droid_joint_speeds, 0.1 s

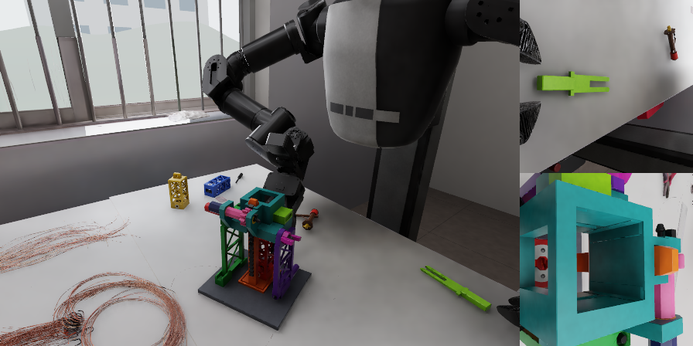R joints 117 -141 -69 -123 -85 -2 -65, 369 5 87, 66 28 -70, 39 -92 0, 44. L joints -10 74 -83 -49 32 -81 -48, 79 378 39, -16 -83 -53, -98 19 0, 36. Camera 712 435 479, -57 -73 -38, -79 61 1

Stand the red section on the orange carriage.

[0.00, 0.00, 0.00, 0.00, 0.00, 0.00, 0.00, 0.38, 0.00, 0.00, 0.00, 0.00, 0.00, 0.00, 0.00, 0.61]
